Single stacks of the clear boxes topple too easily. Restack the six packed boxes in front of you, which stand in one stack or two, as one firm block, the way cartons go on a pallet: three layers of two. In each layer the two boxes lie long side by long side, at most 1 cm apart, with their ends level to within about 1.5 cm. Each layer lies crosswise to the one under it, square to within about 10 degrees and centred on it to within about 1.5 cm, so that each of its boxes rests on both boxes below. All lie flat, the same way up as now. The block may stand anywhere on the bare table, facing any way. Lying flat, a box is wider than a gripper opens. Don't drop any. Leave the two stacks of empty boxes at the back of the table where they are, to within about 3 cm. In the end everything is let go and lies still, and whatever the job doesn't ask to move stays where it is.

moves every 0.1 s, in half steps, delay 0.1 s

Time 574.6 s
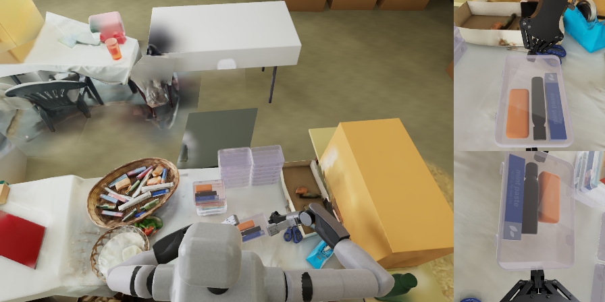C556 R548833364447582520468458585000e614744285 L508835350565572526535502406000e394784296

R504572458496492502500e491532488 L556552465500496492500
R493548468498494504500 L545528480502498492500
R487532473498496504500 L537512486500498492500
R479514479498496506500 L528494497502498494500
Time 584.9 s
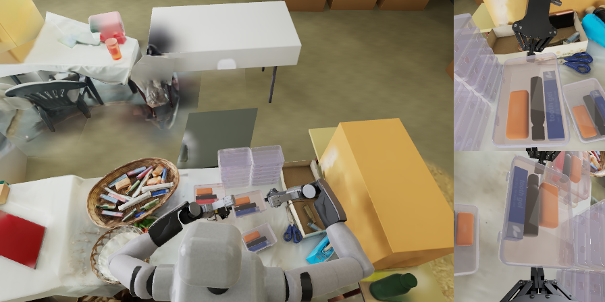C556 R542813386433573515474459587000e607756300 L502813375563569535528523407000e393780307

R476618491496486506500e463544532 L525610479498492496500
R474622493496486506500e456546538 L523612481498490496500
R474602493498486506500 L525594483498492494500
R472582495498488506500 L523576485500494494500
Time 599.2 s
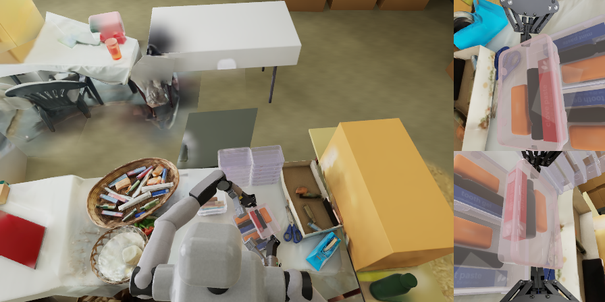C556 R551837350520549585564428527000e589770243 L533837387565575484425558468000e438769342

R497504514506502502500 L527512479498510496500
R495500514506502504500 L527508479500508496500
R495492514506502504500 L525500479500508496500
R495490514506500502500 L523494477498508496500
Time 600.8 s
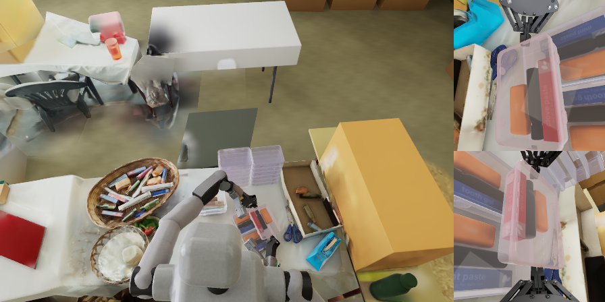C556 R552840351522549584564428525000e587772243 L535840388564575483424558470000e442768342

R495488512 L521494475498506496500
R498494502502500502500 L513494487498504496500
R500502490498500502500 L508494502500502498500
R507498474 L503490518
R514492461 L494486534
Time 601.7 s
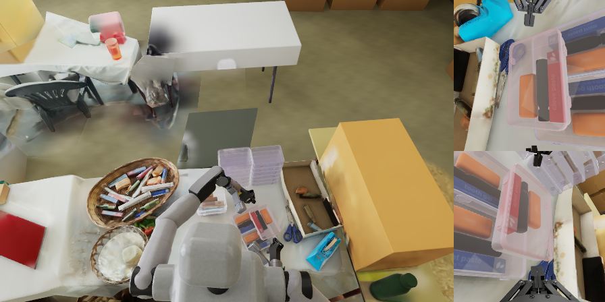C556 R553834347513550586565430531000e596761243 L531833393565575487427557463000e436767342

R472442545496458508500 L408442502498464502500e368510468
R455448556496452510500 L390450503496460504500e370500460
R447452565496452510500 L378460504496458506500
R445454569496452508500e531466569 L384460501496458504500
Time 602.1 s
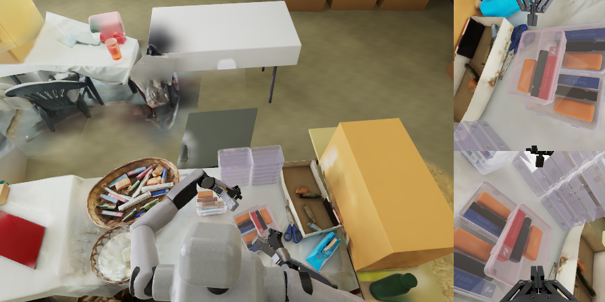C556 R546824356482554582557438553000e609747256 L511822394564577504439554442000e411769335

R440466577496452508500e513508553 L382474499496458504500
R440478583496454508500 L382486497494458504500
R434482591496456508500 L384498495492458504500
R428482597496456510500 L388498497494456504500
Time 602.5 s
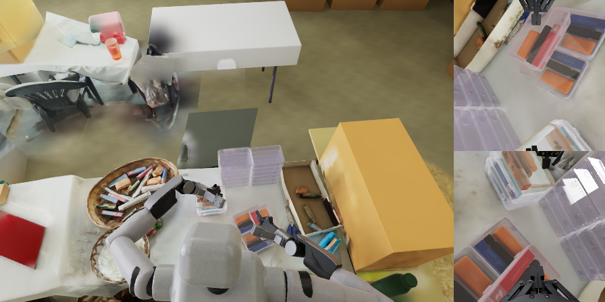C556 R531821368451557566538446575000e611751268 L486818395557579521459549423000e392767323

R423480602496456510500 L390500495494456502500
R419480604496458508500 L392502493494458502500
R415480602494458508500 L398504493492458502500
R412482598494458508500 L406502492492458500500
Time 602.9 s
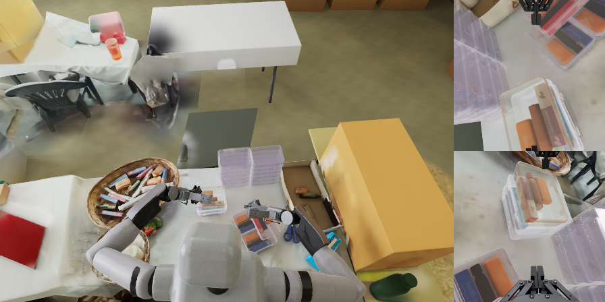C556 R515821384429558540513454588000e600770287 L464818395547582534486545412000e380763311

R424484586496466506500 L424500492494466500500
R433486569496472504500 L438502493496474502500
R454492546496480502500 L460502494496482500500
R468492534498488502500 L476502495498488500500
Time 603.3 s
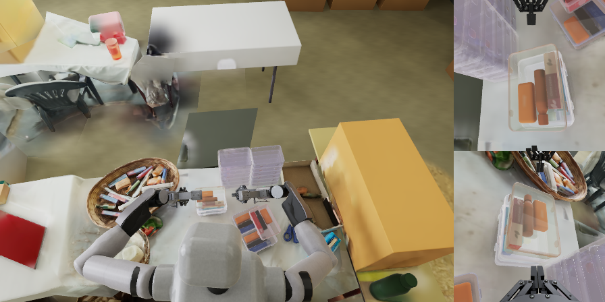C556 R501819398420557519492458591000e586777311 L448818395538583541507541409000e374759303

R485496515 L490500496
R492496504
hold
hold
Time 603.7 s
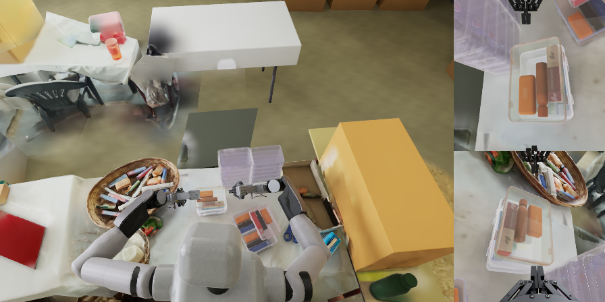C556 R498819401419556516489459591000e582776316 L446818394536583542511541409000e373758302

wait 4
R504514498500504500500 L506514508500504500500
R508528496500508500500 L515528513500508500500
R504550494498506498500 L520548509498506498500
R494562494 L520560505
R476546495 L528546503
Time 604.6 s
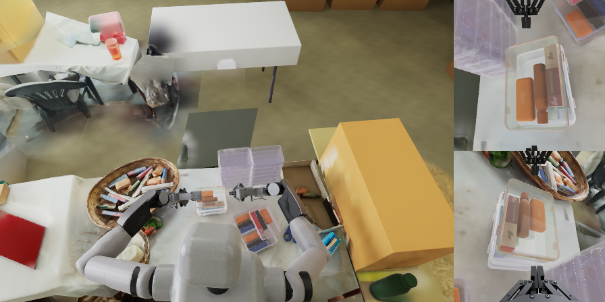C556 R499825401420556519492459591000e581778315 L449824396537583541508541409000e375761304

R464526494 L538526500
R466504494 L540504498500504498500
R473498489500498504500 L536496496502506496500
R479496489 L528494495500506496500
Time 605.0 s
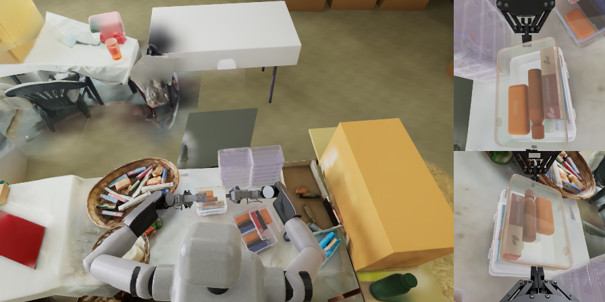C556 R494830400420557519493459591000e578779315 L453829397537584541507541409000e379765305

R481496489 L528494495500506496500
R481496489 L528494495500506496500
R481496489 L528494495500504496500
R481496489 L528494493500504494500
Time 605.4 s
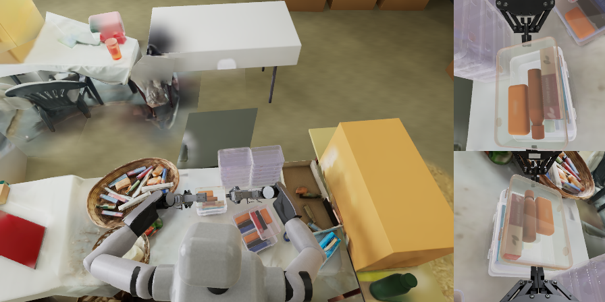C556 R494830401420557520493459591000e578780315 L453829397537584540507541409000e379765306

R481496489 L528494493500506494500
R481496489 L528494493500506494500
R481496489 L528494493500506494500
R481478489 L528478493502506496500
R481460489 L528460493502506496500
R493450476502504504500 L538450490502514494500
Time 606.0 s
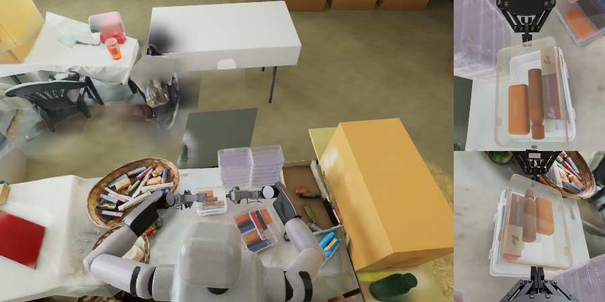C556 R494829400420557519493460592000e579780313 L453828396536584540507540409000e379765306

R502452464502510504500 L545454486502520494500
R519472431502522504500 L563472473500532494500
R532484412502532504500 L578484464500544496500
R543494386500538504500 L594494454500552496500
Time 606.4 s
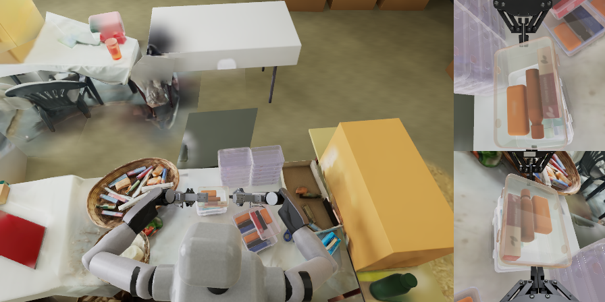C556 R500823394424557533508459591000e588778301 L459822394542584535494541409000e378763308

R548492376500544506500 L606496449500556494500
R546492368498546506500e549450340 L612498445498558494500
R542494370498546504500e531440350 L615498443498558496500
R536492374498546504500 L619496440498558496500
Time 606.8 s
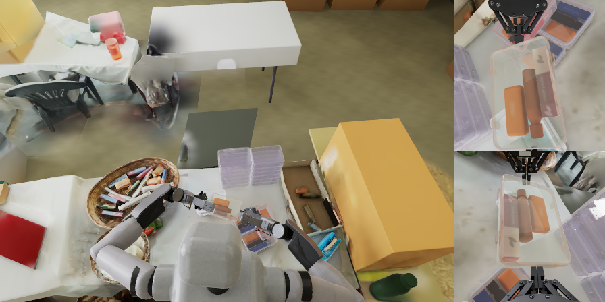C556 R514822373441556559541457581000e600771271 L474822386551584517462541417000e384765316

R534492376498546504500 L621494436498560494500
R529490389498544506500 L619494434498558494500
R525490399498542506500 L615496435496554496500
R511504429500538506500 L594512448496548496500e561490559
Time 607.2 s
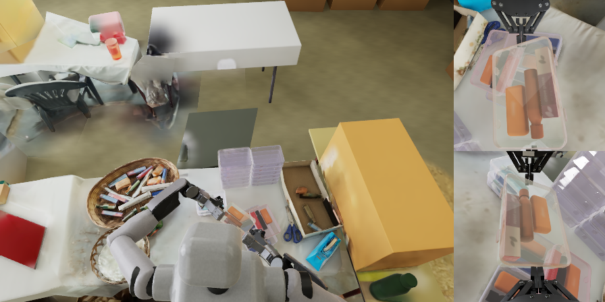C556 R524823351466555576566457562000e600760248 L493823378554584497434540436000e395767327

R496518452498534506500e435518429 L574530461498542496500e555484554
R483528481502532506500 L551550476498538498500
R482546491504534504500 L547558480496540496500
R482532503506526504500 L537546482496530496500
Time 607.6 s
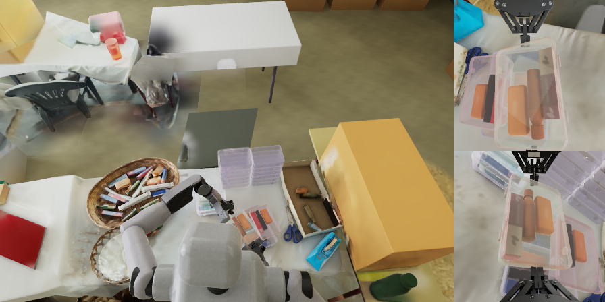C556 R525831340485557581580459544000e588762234 L504830375552584483420541456000e406766336

R486516509504516504500 L531530483496520498500e539488526
R493496514506508504500 L525512481498512498500e521486519
R495484516506502502500 L519502479498508498500
R497480516506500502500 L519496479498506496500
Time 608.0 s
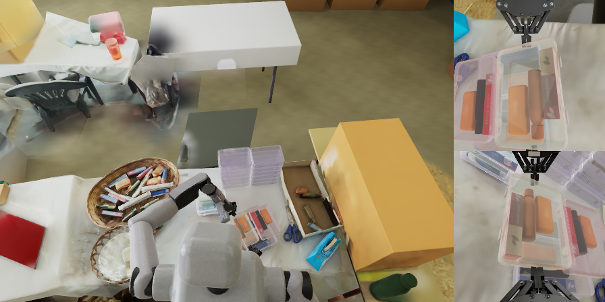C556 R523837339493557582584459535000e579767231 L506836376549584478416540464000e412765340

R497480516506500502500 L519496479498506496500
R497480516508500502500 L519496477498506496500
R497480516508500502500 L519496477498506496500
R497480516506500502500 L517496477496506496500
R497480516506500502500 L517496477496506496500
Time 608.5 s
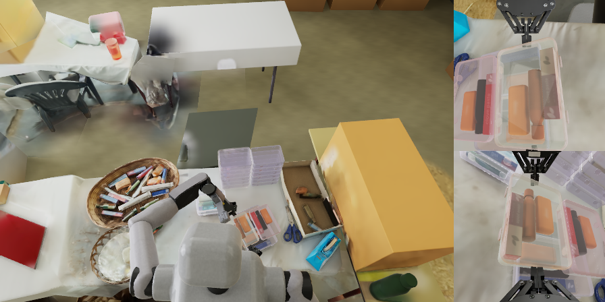C556 R523837339493557582584459535000e579768231 L506836376549584478416540464000e412765340

R497480516506500504500 L517498477498506496500
R497480516506500504500 L517498477498506496500
R497480516506500502500 L517496477498506496500
R497480516506500502500 L517496477498506498500
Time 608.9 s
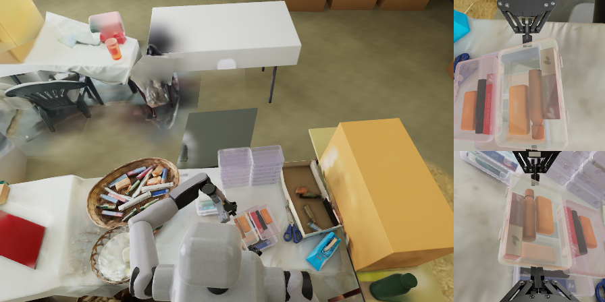C556 R523837339493557582584459535000e579768231 L506836376550584478416540464000e412765340

R497480516506500502500 L517498477496506498500
R497480516506500502500 L517498477496508496500
R497480518506500502500 L517496477498506496500
R497480518508500502500 L517496477498506496500
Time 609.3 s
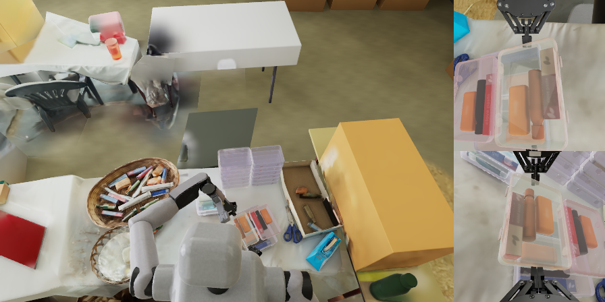C556 R523837339493557582584459536000e579768231 L506836376549584478416540464000e413765340

R497478518508500502500 L517496477498506496500
R497478516506500502500 L517498477498506496500
R497478516506500502500 L517498477498506496500
R497480516506500502500 L517498477496506498500
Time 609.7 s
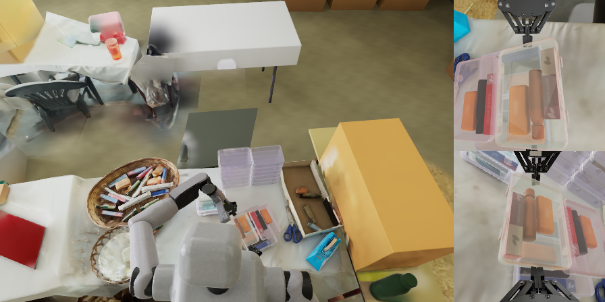C556 R523837339493557582584459536000e579768231 L506836376550584478416540464000e413765340

R497480516506500502500 L515498477496506498500
R497480518508500502500 L517498477498506496500
R497480518508500502500 L517496477498506496500
R497480516506500504500 L517498477496506496500
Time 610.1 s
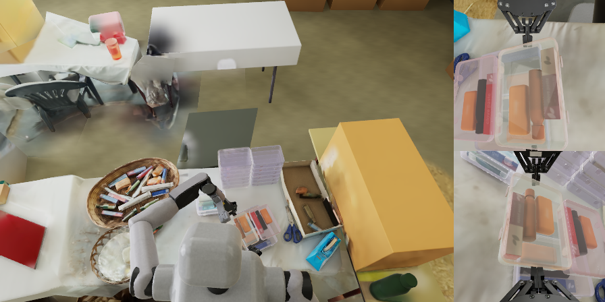C556 R523837339493557582584459536000e579768231 L506836376549584478416540464000e413765340

R497480516506500504500 L517498475496506496500
R499480516506500502500 L517498475498506496500
R499480516506500502500 L517498475498506498500
R499480516506500502500 L517498475496506498500
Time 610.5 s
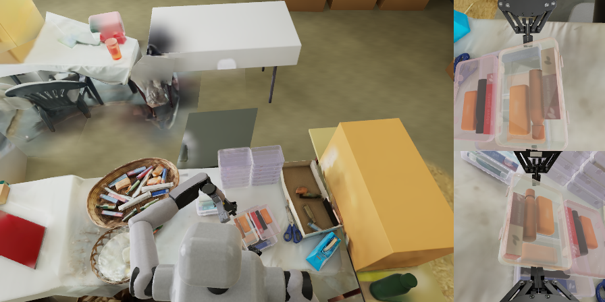C556 R523837339493557582584460536000e579768231 L506836376550584478416540464000e413765340

R501484518506500502500 L519504477496508496500
R505490522508502502500 L525508479496508496500
R511496526508502502500 L531514483498506496500
R513500527506502502500 L533516486498506496500
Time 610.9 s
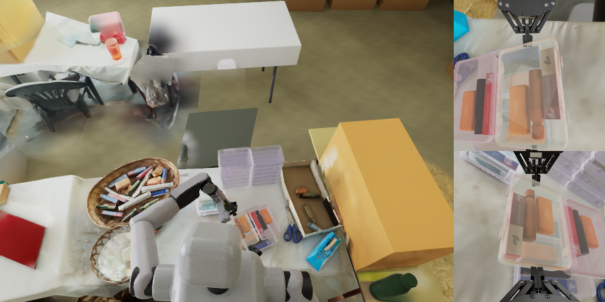C556 R524839339493557582584460535000e579768231 L507837376549584478416540464000e414765341

R511494526506500502500 L531512483496508496500e527492515
R509490524506500500500 L529506481496508496500e521488515
R507488520506502500500 L525500479498508498500
R505486518506502500500 L521498475498508498500
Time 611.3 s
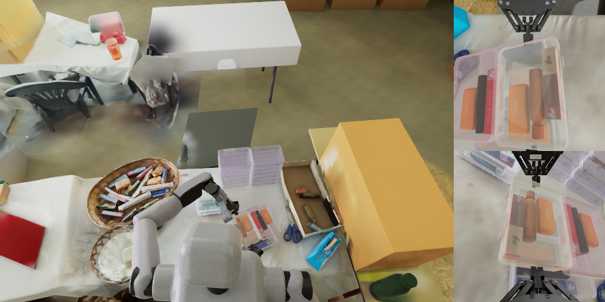C556 R525840341493557582585460535000e579769232 L509840378550584478416540464000e417764343

R503486516 L521498473496506496500
R503486516 L519498473496506496500
R503486516 L519498473496506496500
R503486516 L519498473496506496500
R503486516 L519498473496506496500
R503486516 L519498473496506496500
R506494504502500500500 L513498487498504498500
R508502494500500500500 L508496502500502498500
R513496477 L501492516
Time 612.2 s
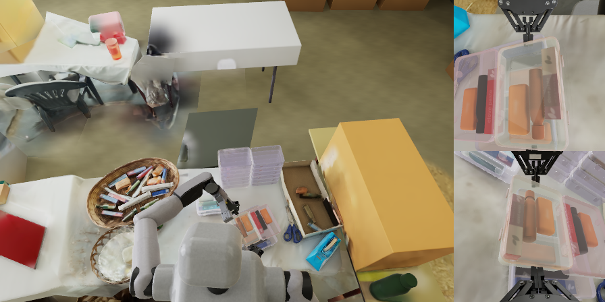C556 R526840341493557582585460535000e580768232 L510840378550584477416540465000e418763343

R518490463 L492488534
R517470477500492498500 L481468529498494504500
R512450499500486498500 L481448513498486506500
R505440528502474498500 L460442510496476506500
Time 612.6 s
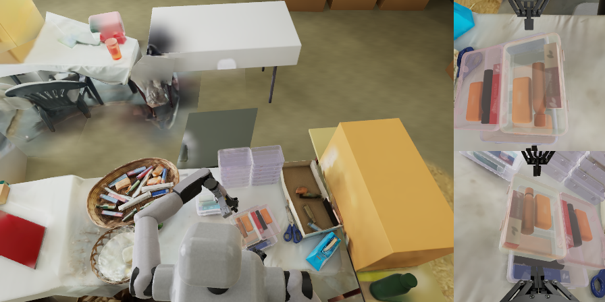C556 R528836336491556582584460537000e585762232 L508835382550584477416539461000e417761344

R500444540500462500500 L438444511492466508500e422460492
R491460566502454498500 L413464522490458510500e415460482
R480476587504450498500 L395484529490456510500
R475484603508450498500 L391498527486452509500
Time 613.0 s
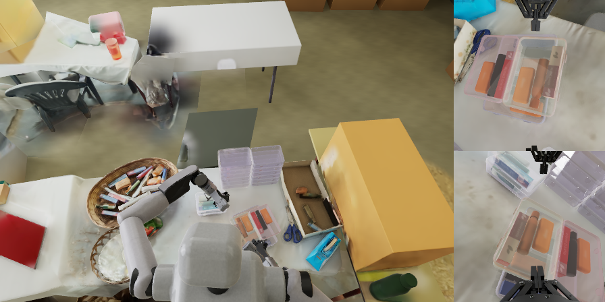C556 R525829345467558574570462561000e598758243 L494826385550585485428531438000e403755341

R473488609508450496500e519550597 L395500523484452509500
R469490614506450498500e501562604 L401502519484452507500
R466486620506452500500 L405502516484452505500
R460486624508454500500 L409502514484452503500
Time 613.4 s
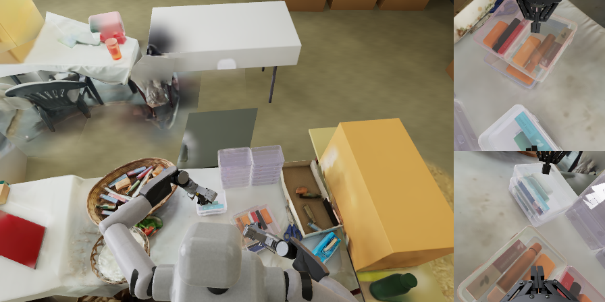C556 R518829363441558556541462583000e601767263 L473826390549587493454519413000e390752333

R454484626508454500500 L410502512484450501500
R448490625506454500500 L416506510484452501500e460482462
R446490625506456500500 L422510510484454501500e466486466
R449492608506462500500 L438510507488462499500
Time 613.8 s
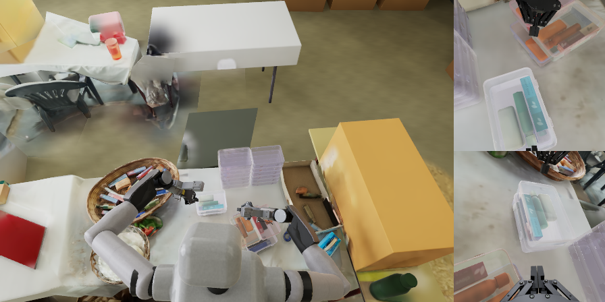C556 R507829384424557532510461592000e592779290 L456827393550586501489507401000e381750325

R454492592504470502500 L450508506490468496500
R467496562502480500500 L466508502492478498500
R478496543502486500500 L478506503496484500500
R489498523502492500500 L490504500498492500500
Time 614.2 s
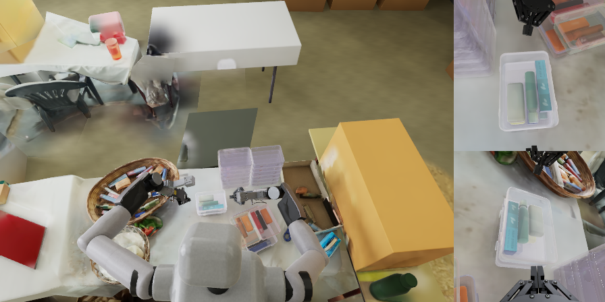C556 R499829399419556517491460591000e580780313 L447828394551586506510501400000e377749320

R496498510
hold
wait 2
R506516500 L508512500
R510528500 L516526501
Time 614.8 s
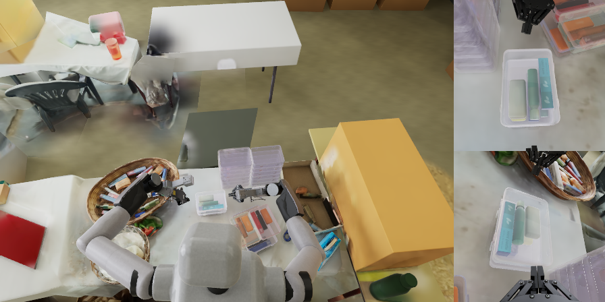C556 R498829401419556516489459590000e577779316 L446829394551586506512500401000e377750320

R502548498 L522548501
R492562496 L520564499
R476546493 L528548499
R464524494 L536526500
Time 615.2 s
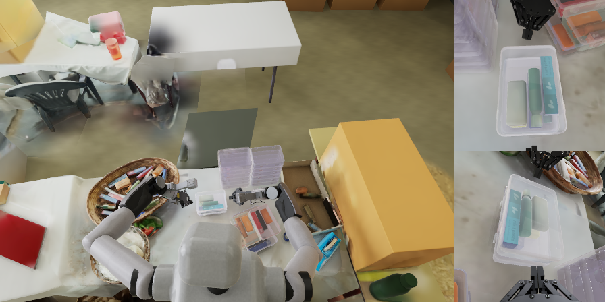C556 R498838401419556516489459590000e574780317 L450837394551586507512500401000e380753322

R464504494 L538504502500502498500
R471498489500498502500 L532494499502504496500
R477494489 L526492499502504496500
R480494491 L524494499502504496500
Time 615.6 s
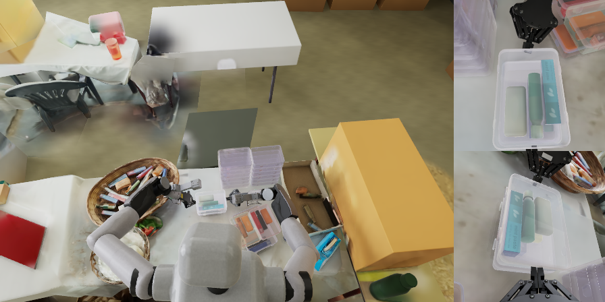C556 R494840401419557516489459591000e572781317 L454839395551586507512500401000e382755323

R482494491 L524494497500504496500
R482494491 L524492497500504496500
R480494491 L524494497502504496500
R480494491 L524494497502504496500
R482494491 L524492497500504496500
R482494491 L524492497500504494500
R483480489500496504500 L528478495502504494500
R487464487500494504500 L532462493502502494500
R503442480502494504500 L549442480502500492500
R517430473502494502500 L561428471504500490500
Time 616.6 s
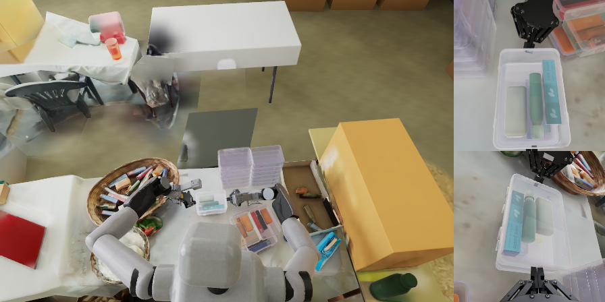C556 R496837399420558515488460591000e575781316 L455836393551586507514500401000e381754322

R540434456502490500500 L584428450503498486500
R555440443502488500500 L599436433503494484500
R571464433502488500500 L616458415503496484500
R577484428502488500500 L622476408503496484500
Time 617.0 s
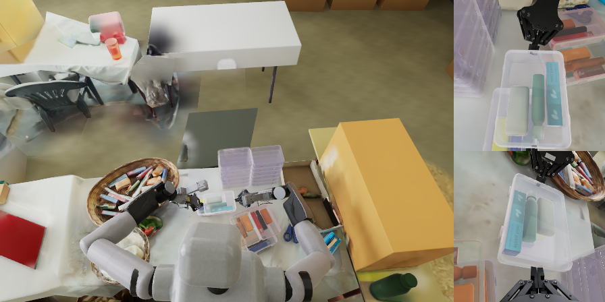C556 R508826391420559511483460590000e587777309 L467826385554583513521501402000e378754317

R581496424500488498500 L626486404503496484500e519560475
R583496424500488498500e566448451 L628486406503496482500e531572475
R583496426502488498500e564440453 L630484406501494480500
R583500424502488496500 L628484406501494480500
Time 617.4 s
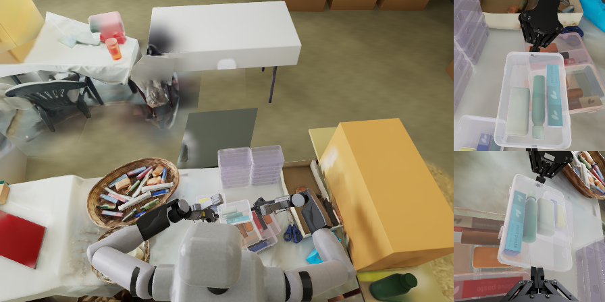C556 R527825378421561506475459588000e599769298 L487826368558579520529502404000e381764312

R579502424500488498500 L624482408503494482500
R575500428500488498500 L620482412503494482500
R561500439500490500500 L605482423501496484500
R546500448498492500500 L589484436501496484500
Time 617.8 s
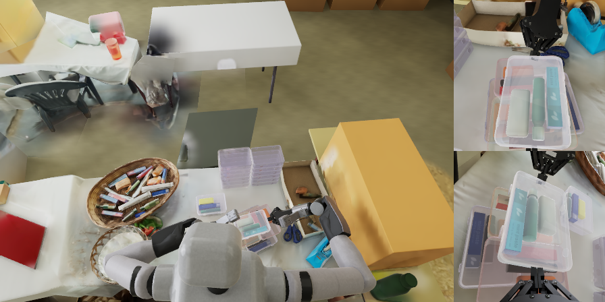C556 R546825365423564502467459585000e608758290 L507826353562574526536502407000e391778306

R526502463e518464489 L568484457501498486500
R513500473e512470495 L553482470501500488500
R497500482 L533480488502498492500
R487498489 L524480497502500492500
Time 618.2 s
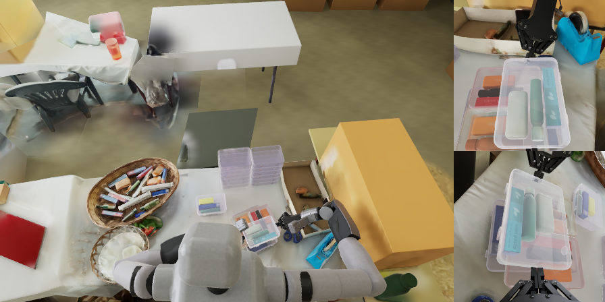C556 R554826359424565500466460585000e612752287 L516827344564572527538501408000e397784302

R482498491500496504500 L518480503502500494500
R482496493500496504500 L516480505504500494500
R482496491500496504500 L516480505504500494500
R482496491500496506500 L516482505502500494500
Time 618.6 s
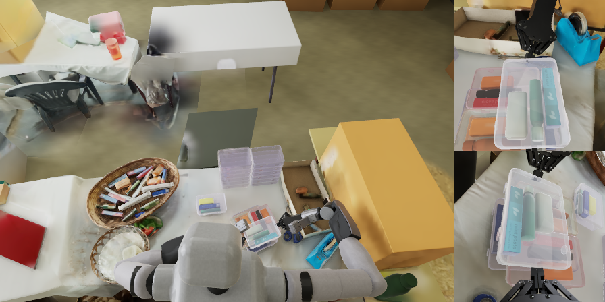C556 R555826359425566500465460585000e612751287 L517827344564572527538500408000e398785302

R482498491500496506500 L516482503502500494500
R482498491 L516482505504500494500
R482498491 L514482505504500494500
R482498491 L514482505504500494500
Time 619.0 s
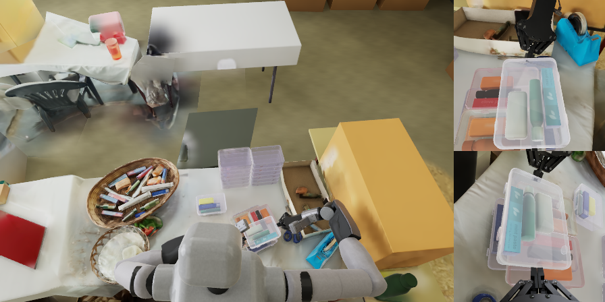C556 R555826359424566500465459584000e612751287 L517826344564572527538500408000e398785302

R480508491 L516490505502500494500
R480516491498496504500 L516500503502498494500
R480518491498494504500 L516504503504498494500
R480516491500494504500 L516500501504498494500
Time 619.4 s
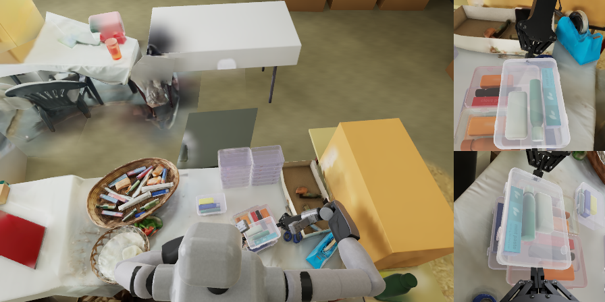C556 R555828359425566500465460585000e611752287 L517828343564572527539500408000e398785301

R480508491500496506500 L514492503502500494500
R477502489498496506500 L514490503502500494500
R477500489498496506500 L514488505
R478498491498496506500 L512488505
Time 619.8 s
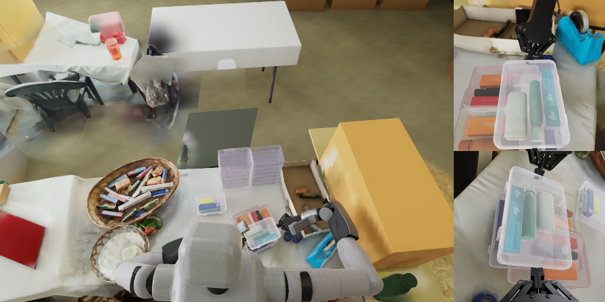C556 R555829359425566499464460584000e611754288 L517829343564571528539500408000e398785301

R478498491498496506500 L512488503
R478498491500496506500e502496504 L512488503
R478498491e502496502 L512488505
R477496489 L512488505
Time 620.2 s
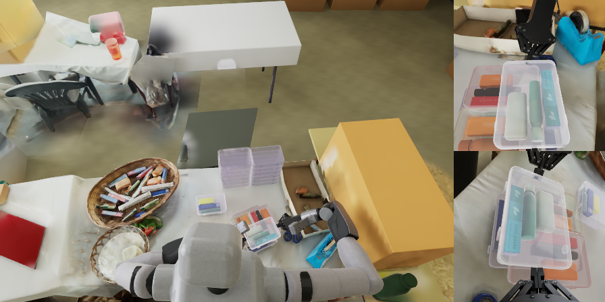C556 R555830359424566499464460584000e611754289 L517829343564571528539500408000e398785301

R477496489 L512488505
R477496489 L512488505
R488496495498498502500 L504496500500500498500
R498496500 L498502494
R514492507 L479498487
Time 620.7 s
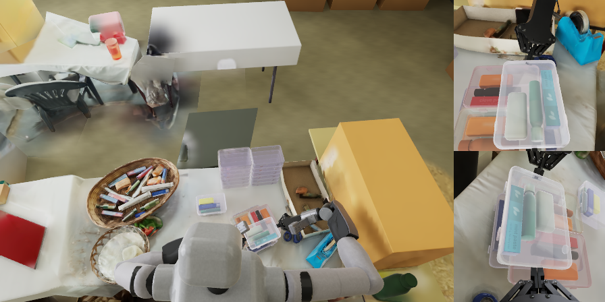C556 R555829359424566499464460584000e611753289 L517829343565571528540500408000e397785300

R531492517 L465492482
R521472519504506498500 L468474493500502504500
R497452516504508496500e518456489 L478454509500504506500
R473444517504508492500 L468440534502506508500
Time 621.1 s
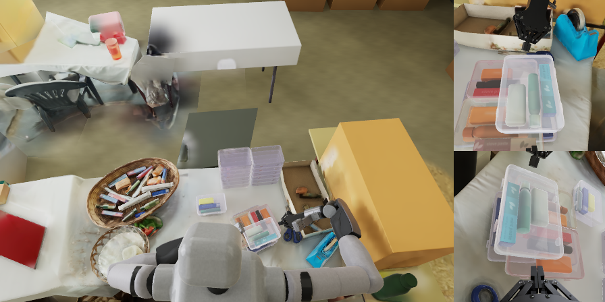C556 R558826362424565500466460585000e611752290 L512826341564572527539500408000e392781299

R457446528504510490500 L448442548505508512500
R432464541506512490500 L421462572507508514500
R417482556508514490500 L406482584507510514500
R403502559508512492500 L392508597509508518500
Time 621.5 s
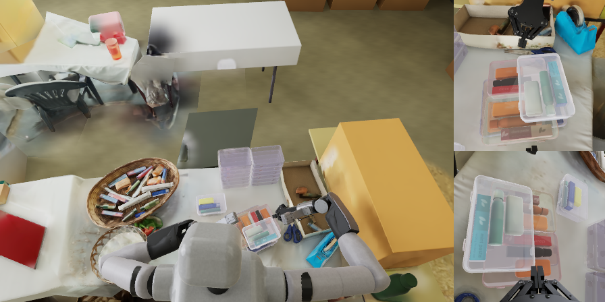C556 R548818369431571509471461587000e612748290 L500817349560576522531503405000e386773306

R401516561506514490500 L392524597509506520500
R399528557504514490500 L394538589507506520500
R398532555506514492500 L396544587505508518500
R400536555506514492500 L394548587505508518500
